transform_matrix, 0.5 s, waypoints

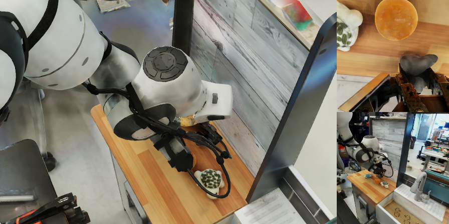R 670 231 25, 32 6 -95, -22 98 -1, 31. Camera 377 -191 859, 24 51 -83, 90 -43 0
matrix: -0.922 -0.221 0.317 0.670 -0.213 0.975 0.062 0.231 -0.323 -0.010 -0.946 0.025; gripper: 0.031

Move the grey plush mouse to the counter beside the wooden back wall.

matrix: -0.921 -0.205 0.330 0.677 -0.193 0.979 0.068 0.234 -0.337 -0.001 -0.941 0.019; gripper: 0.000
